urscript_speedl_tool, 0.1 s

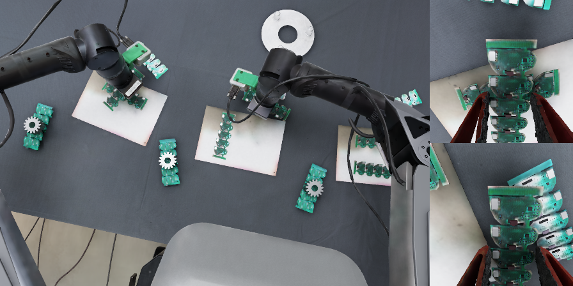R 123 877 234, 0 100 1, 49 -1 87, 33. L -218 873 274, -1 100 1, 75 1 -66, 33. Camera 919, 0 99 15, 100 0 0

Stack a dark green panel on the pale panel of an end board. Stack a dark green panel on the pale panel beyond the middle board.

speedl(in_tool([0.022, 0.095, 0.007, 0.01, 0.01, -1.48]), a=5) # right
rq_move(188) # right
speedl(in_tool([0.103, -0.014, -0.002, 0.01, 0.01, -1.59]), a=5) # left
rq_move(187) # left
